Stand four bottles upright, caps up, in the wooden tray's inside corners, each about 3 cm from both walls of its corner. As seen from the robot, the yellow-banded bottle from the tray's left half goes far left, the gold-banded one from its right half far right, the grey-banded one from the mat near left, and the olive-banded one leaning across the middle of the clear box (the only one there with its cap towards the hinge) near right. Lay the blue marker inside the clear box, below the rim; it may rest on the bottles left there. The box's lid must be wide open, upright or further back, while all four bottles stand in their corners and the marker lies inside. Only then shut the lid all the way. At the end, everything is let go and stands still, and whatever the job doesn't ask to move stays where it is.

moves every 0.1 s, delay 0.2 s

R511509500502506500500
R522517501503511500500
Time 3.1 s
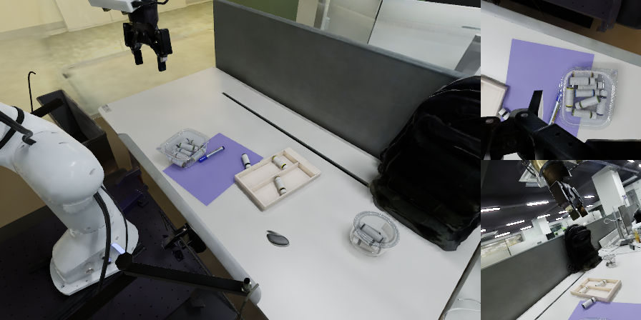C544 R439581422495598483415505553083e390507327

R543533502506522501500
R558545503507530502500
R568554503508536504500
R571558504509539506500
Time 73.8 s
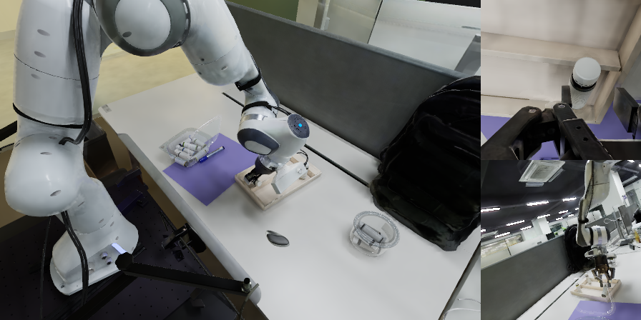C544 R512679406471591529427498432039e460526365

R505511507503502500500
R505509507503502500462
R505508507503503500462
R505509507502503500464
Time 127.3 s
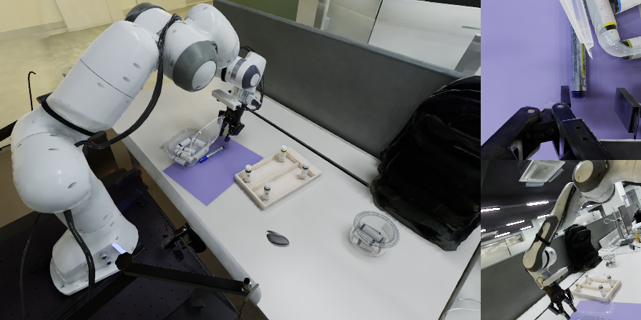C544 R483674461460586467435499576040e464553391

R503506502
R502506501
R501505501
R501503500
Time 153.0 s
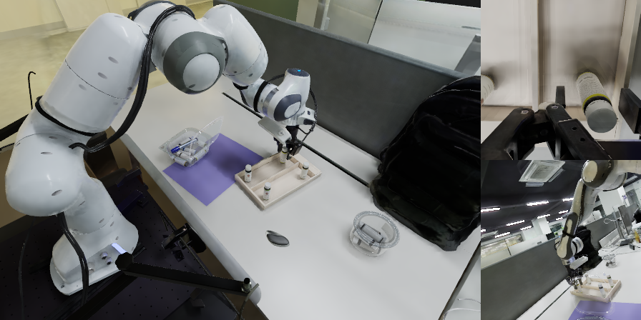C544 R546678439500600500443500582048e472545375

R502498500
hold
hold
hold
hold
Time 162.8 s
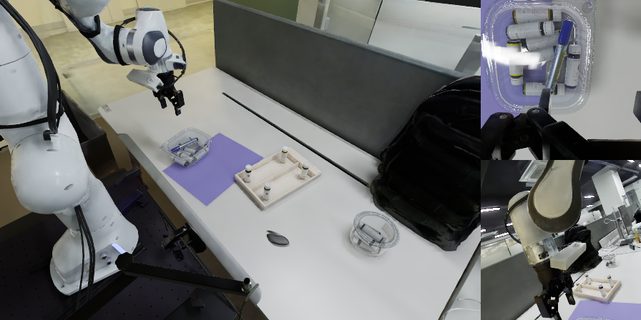C544 R435640460500600500419500559070e415507364

hold
hold
hold
hold
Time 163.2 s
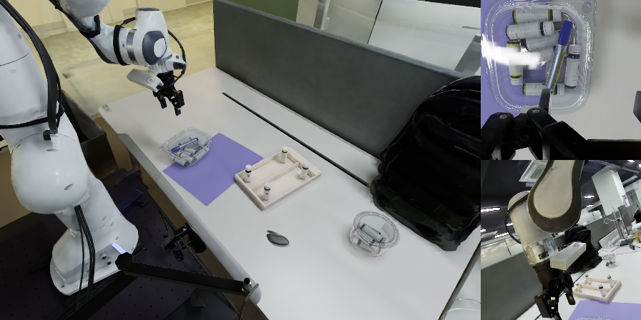C544 R435640460500600500419500559070e415507364

done
